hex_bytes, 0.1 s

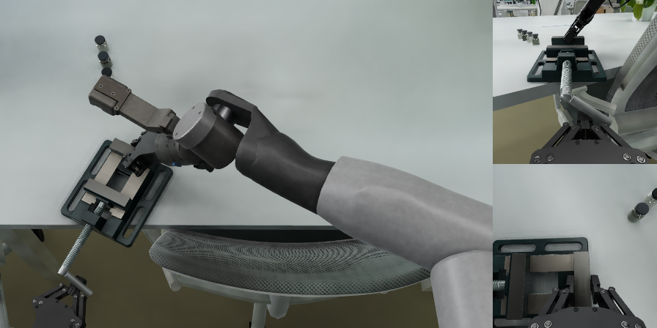R -189 821 358, -56 78 27, 45 1 89, 21. L -267 869 151, 46 6 89, 89 1 -46, 0. Camera 867, 0 93 38, 100 0 0

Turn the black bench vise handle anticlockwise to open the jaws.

800800800800800800CDC8B782E7F5800800800FFF
